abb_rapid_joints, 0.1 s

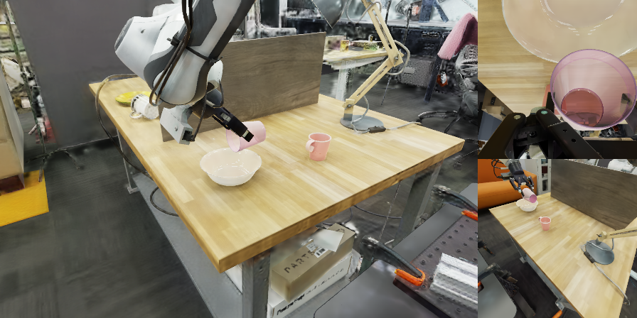R joints 48 45 -24 -93 -20 109 133, 575 150 121, -6 -69 -72, 99 -10 1, 68. Camera 13 547 421, 72 -50 -48, -58 -82 -2
MoveAbsJ [48.3,44.9,-24.0,-93.1,-20.2,108.6,132.9], vmax, fine, tool0;
g_MoveTo 68.3;

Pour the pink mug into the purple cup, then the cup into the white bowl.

MoveAbsJ [48.0,45.3,-23.5,-92.5,-19.8,108.4,132.0], vmax, fine, tool0;
g_MoveTo 28.9;
